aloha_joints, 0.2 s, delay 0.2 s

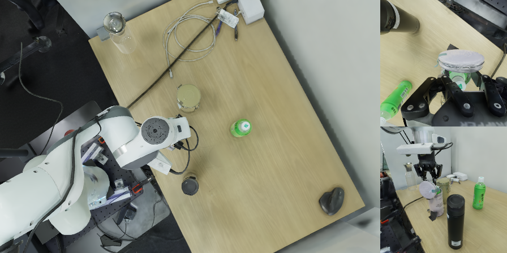R joints -1 -23 -5 -162 -3 140 -30, 353 -35 222, -1 -1 -100, -42 91 -1, 48. Camera 399 -127 1361, 4 6 -100, 81 -58 0
[-0.011, -0.397, -0.090, -2.825, -0.044, 2.439, -0.523, 0.55]

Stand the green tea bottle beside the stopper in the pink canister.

[-0.004, -0.446, -0.109, -2.857, -0.035, 2.429, -0.565, 0.56]
